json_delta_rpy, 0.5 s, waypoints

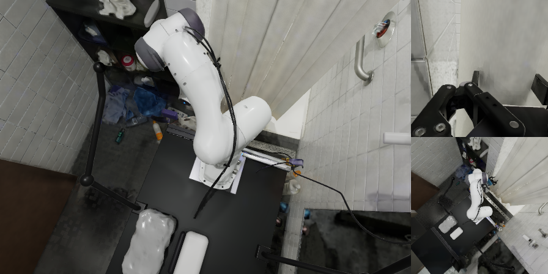R 550 214 379, 99 -15 -9, -15 -99 0, 66. Camera -220 14 1390, 29 9 -95, 31 -95 0

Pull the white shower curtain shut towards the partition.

{"arm": {"position": {"x": 4.9, "y": 2.9, "z": 15.2}, "rotation": {"roll": 0.1, "pitch": -1.8, "yaw": 0.5}, "grip": 1.00}}
